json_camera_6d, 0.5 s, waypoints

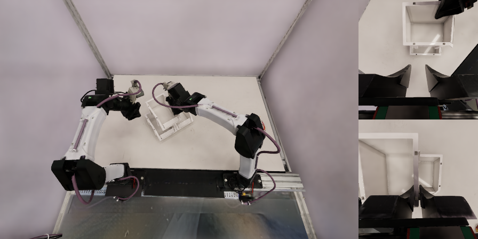R -30 -56 833, -39 -10 92, 82 -49 29, 13. L -213 -42 762, 57 -2 82, 57 72 -39, 44. Camera 842, -1 -50 -87
{"right": {"position": [-0.030, -0.056, 0.833], "rotation": [-0.418, -0.866, -0.275, 0.821, -0.490, 0.295], "gripper": 0.013}, "left": {"position": [-0.213, -0.042, 0.762], "rotation": [0.587, -0.690, -0.423, 0.572, 0.723, -0.387], "gripper": 0.044}}

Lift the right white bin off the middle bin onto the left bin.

{"right": {"position": [-0.039, -0.053, 0.828], "rotation": [-0.418, -0.866, -0.274, 0.826, -0.488, 0.281], "gripper": 0.000}, "left": {"position": [-0.214, -0.025, 0.759], "rotation": [0.579, -0.705, -0.409, 0.560, 0.709, -0.428], "gripper": 0.044}}
